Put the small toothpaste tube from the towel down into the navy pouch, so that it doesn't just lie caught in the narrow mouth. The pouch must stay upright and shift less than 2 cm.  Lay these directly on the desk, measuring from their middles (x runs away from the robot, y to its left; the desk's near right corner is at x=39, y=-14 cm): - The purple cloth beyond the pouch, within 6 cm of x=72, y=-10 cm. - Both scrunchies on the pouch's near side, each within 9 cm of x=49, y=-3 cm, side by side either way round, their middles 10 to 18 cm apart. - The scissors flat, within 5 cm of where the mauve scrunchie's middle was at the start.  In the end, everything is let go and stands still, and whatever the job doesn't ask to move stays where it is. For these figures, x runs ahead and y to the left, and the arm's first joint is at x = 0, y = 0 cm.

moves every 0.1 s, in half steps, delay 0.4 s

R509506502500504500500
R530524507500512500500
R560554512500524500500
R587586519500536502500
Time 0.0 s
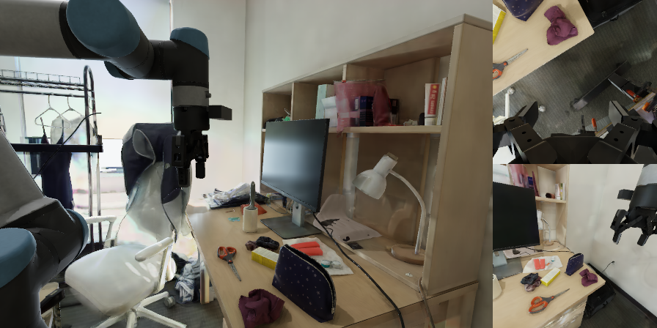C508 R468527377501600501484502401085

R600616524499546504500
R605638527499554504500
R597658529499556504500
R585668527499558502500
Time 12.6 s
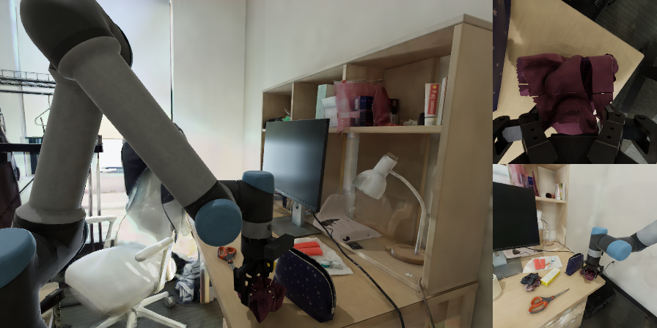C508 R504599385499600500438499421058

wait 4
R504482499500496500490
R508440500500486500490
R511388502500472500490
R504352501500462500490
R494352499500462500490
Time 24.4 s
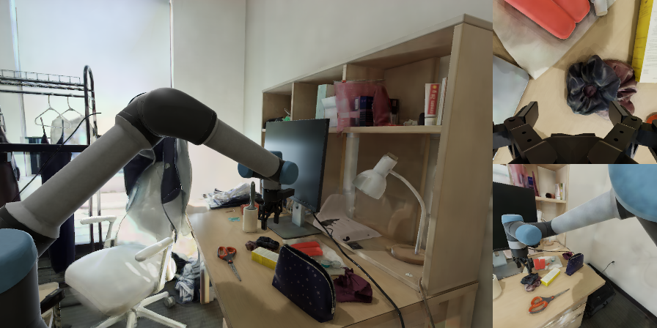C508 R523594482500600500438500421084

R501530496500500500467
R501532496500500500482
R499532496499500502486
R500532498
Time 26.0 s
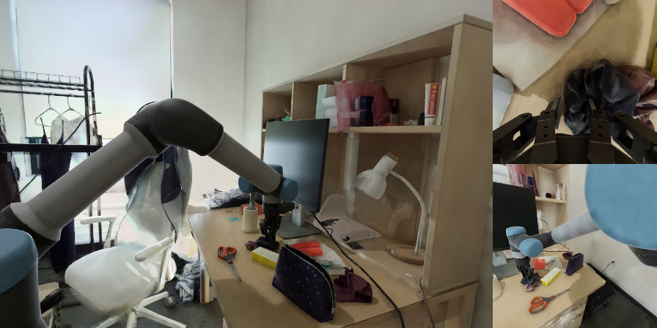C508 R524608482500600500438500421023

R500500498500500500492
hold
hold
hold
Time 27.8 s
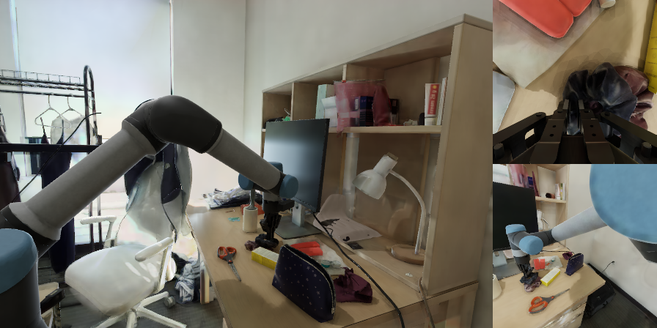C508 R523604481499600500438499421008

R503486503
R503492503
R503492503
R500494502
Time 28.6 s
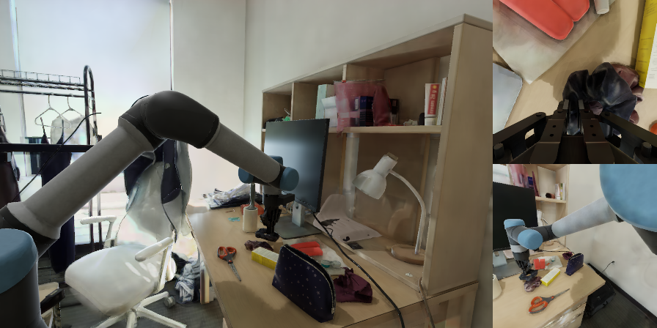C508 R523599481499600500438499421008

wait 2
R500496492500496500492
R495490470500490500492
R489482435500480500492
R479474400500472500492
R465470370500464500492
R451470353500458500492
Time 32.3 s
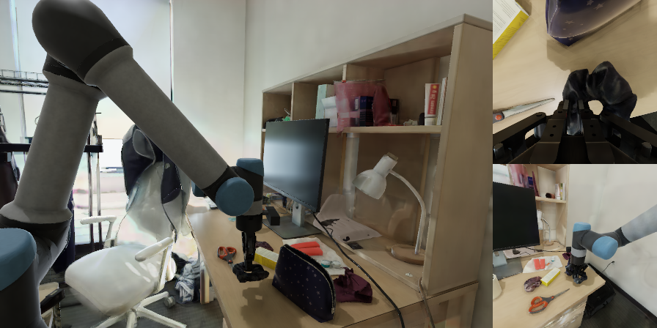C508 R500594410500600500509500400008

R519528434500480500492
R513518458500486500492
R506508482
R501502496
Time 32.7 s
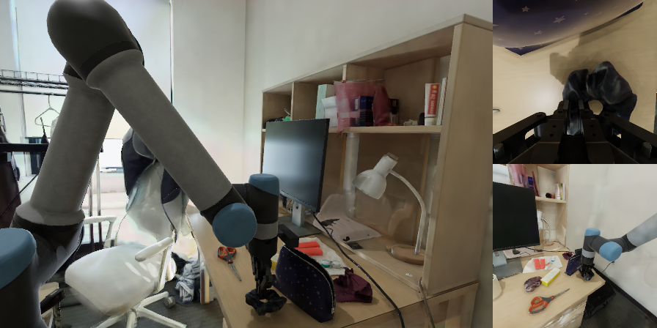C508 R510603390500600500530500405008

hold
hold
hold
R500502500500500500536
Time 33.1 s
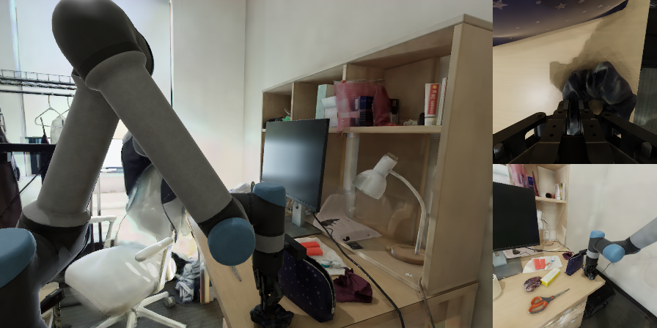C508 R512606383500600500538500407008

R500502500500500500536
R500502500500500500536
R500500500500502500525
R500500500500500500513
hold
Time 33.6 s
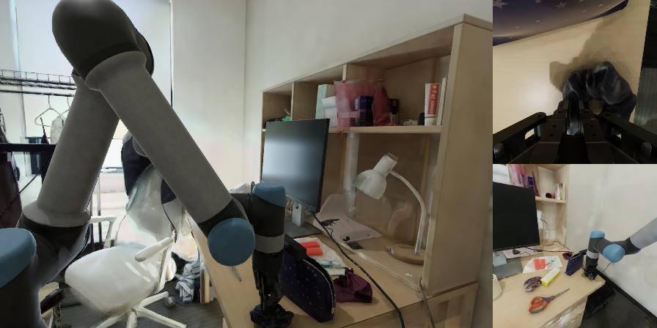C508 R512606383500600500538500407013

R500492500
R500482500
R500474500
R502470500
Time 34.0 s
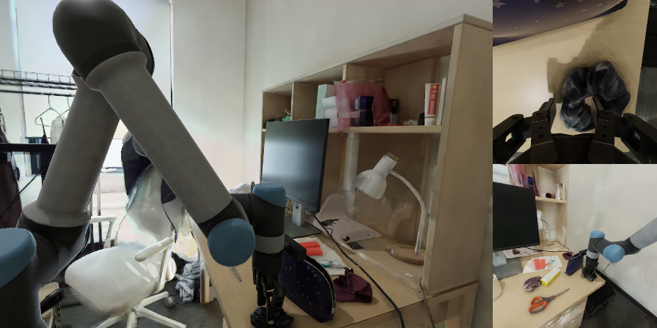C508 R512606383500600500538500407044

R504470499
R506470501
R506470501
R506468501
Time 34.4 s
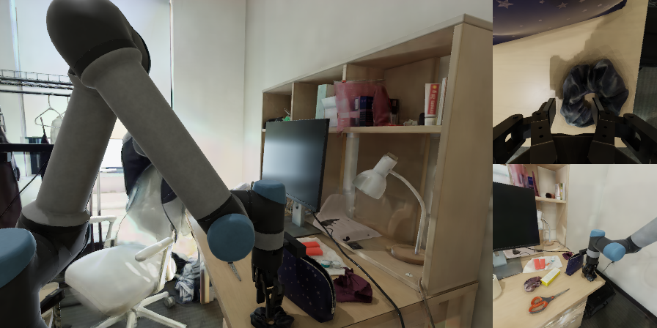C508 R511604383500600500538500407044

R504476501
R504484501
R504492501
R504494501
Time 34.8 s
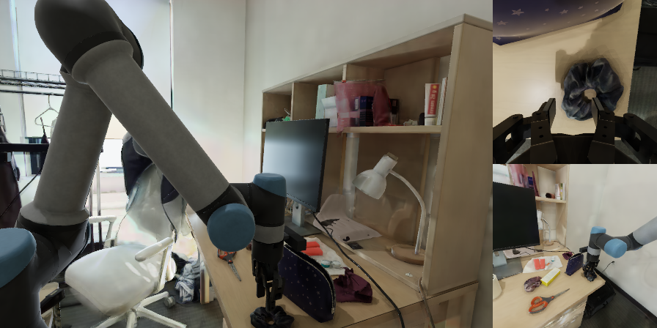C508 R511600383500600500538500407044

R504494501
R504494501
R504496501
hold
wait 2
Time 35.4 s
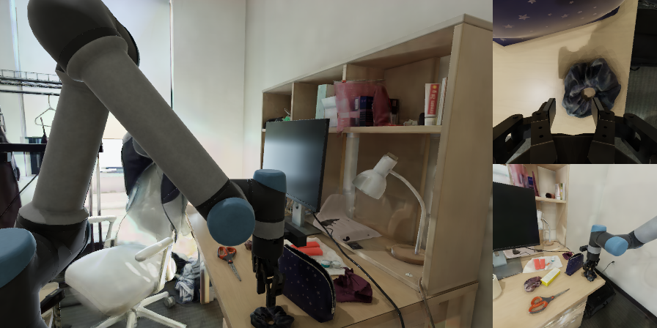C508 R511598383500600500538500407044

hold
R498492519500502500500
R491474568500504500500
R479450628500506500500
R463434665500506500500
R454432661500506500500
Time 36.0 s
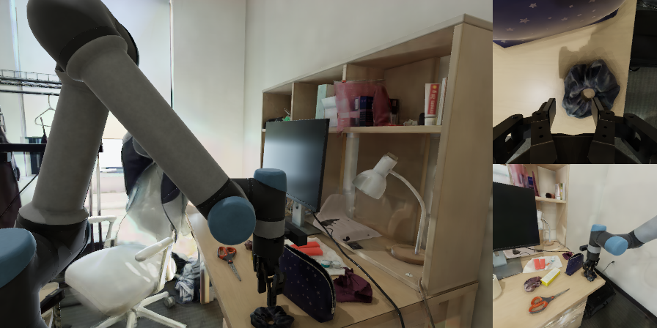C508 R512598383500600500538500407044

R460448616
R478474556
R493492514
hold
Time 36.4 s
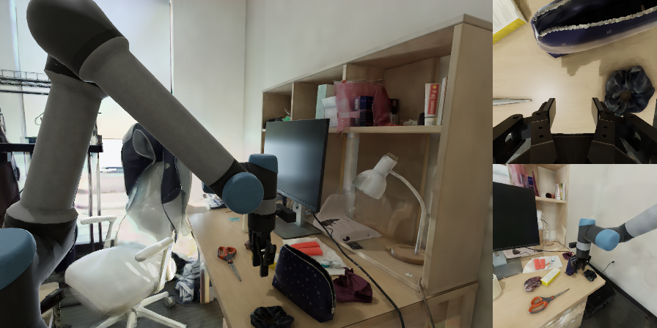C508 R507589405500600500535500406044

hold
hold
hold
R505500511500502500500
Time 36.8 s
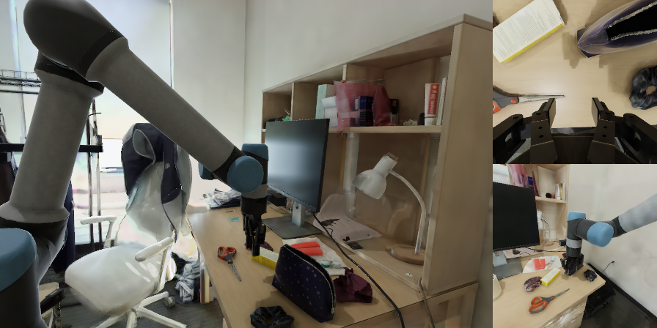C508 R503584416500600500533500406044

R519502545
R535506597500506500500
R544516644500506500500
R540526680499508502500
R528536697499508502500
R510542701499508502500
R494546682500508500500
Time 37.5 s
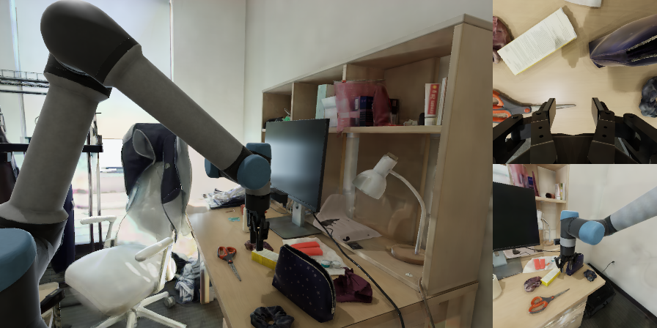C508 R508584426501600501531500405044

R485542647500506500500
R486534596
R492520543
R496512511
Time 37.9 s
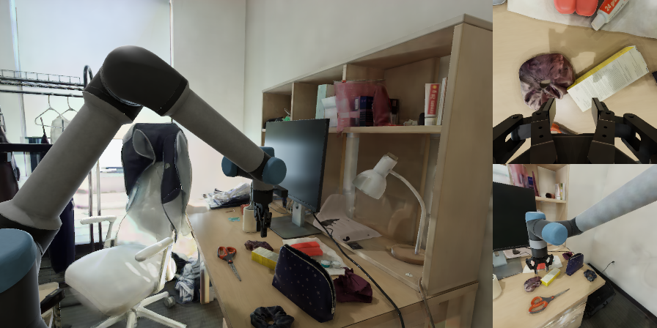C508 R512589461500600500527500404044

R498508499
R498508499
R498508499
R500506500
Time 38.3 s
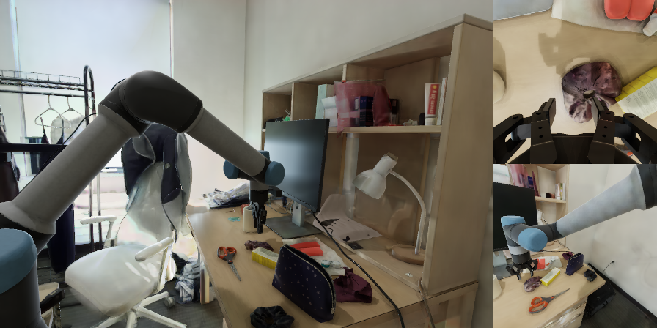C508 R510593477500600501525500403044

R500504500
hold
hold
hold
R500514500
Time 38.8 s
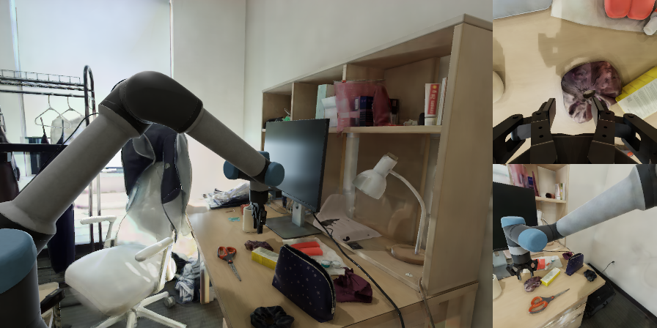C508 R510594477500600500525500403044

R500524500
R500534500
R500534500
R500534500
R498534500
R498534499
R498534499
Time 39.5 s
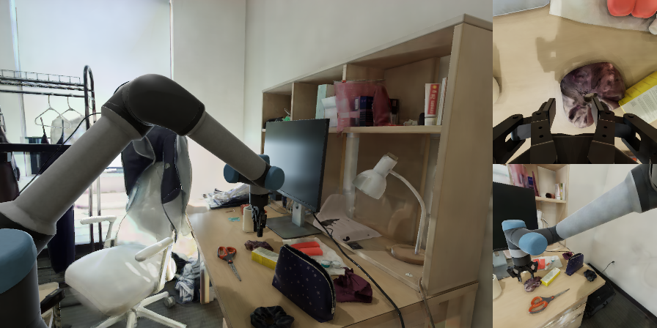C508 R510598477500600500525500403044

R500522498
R500518498
R500516498
R500516498
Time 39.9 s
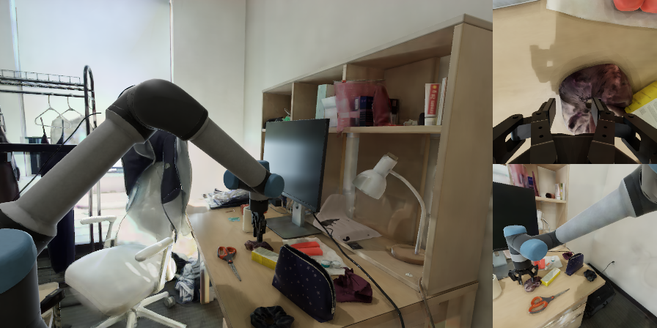C508 R510604477500600500524500403044

R500512500
R500506498498500500460
R500504498498500500460
R500500500500500500460
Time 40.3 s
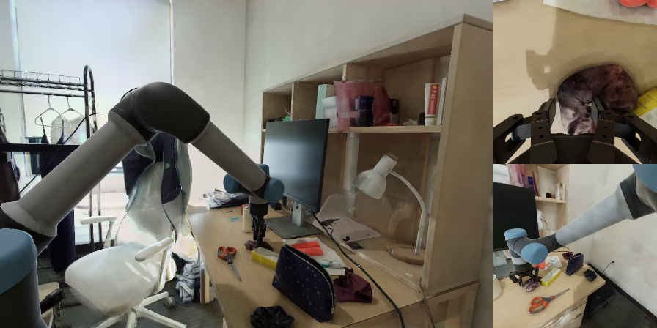C508 R510607477500600500524500403044

R500500500500500500472
R500500500500500500487
R500500500500500500488
R500500500500500500488
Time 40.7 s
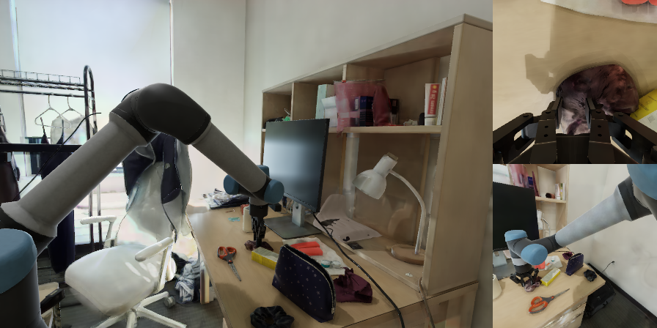C508 R510608477500600500524500403021

R500500500500500500488
hold
hold
hold
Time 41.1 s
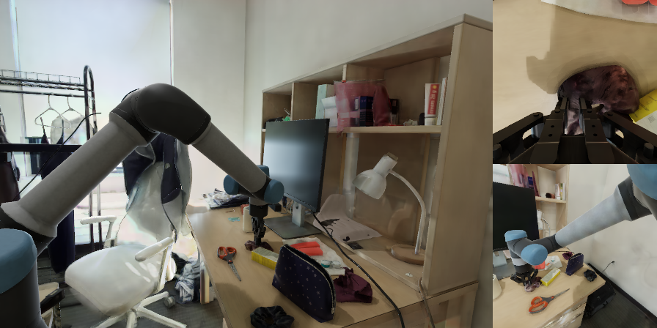C508 R510608477500600500524500403012

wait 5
R500490500
R500480500
R500470500
R502466501
R503464503
R503462503
R503460503
R502460501
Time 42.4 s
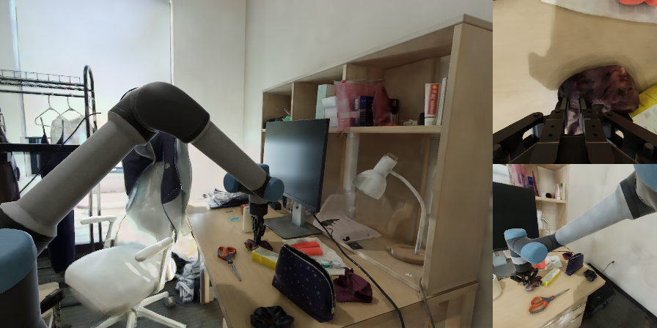C508 R510606477499600499524499403012

R503470503
R502480501
R503486503
R502488501
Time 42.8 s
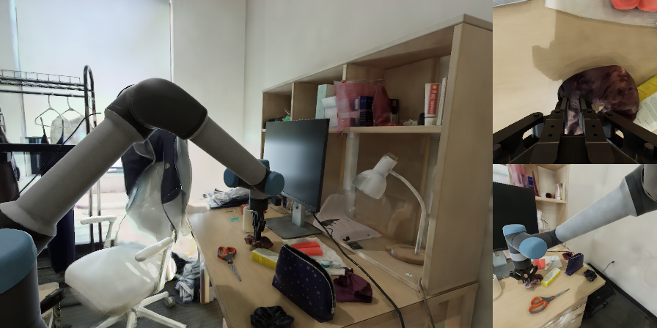C508 R510601477499600499524499403012

R502488501
R502488501
R502492501
R502496501
hold
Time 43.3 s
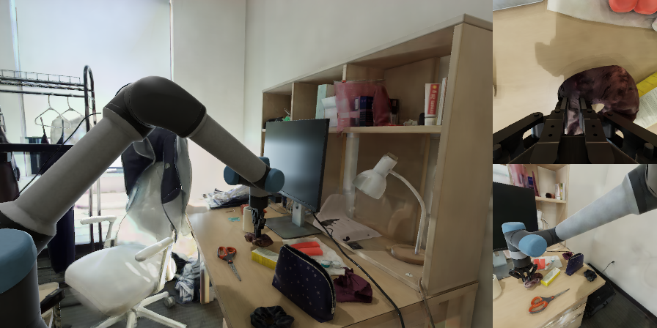C508 R510600477499600499524499403012

hold
hold
hold
R499496488500504500490
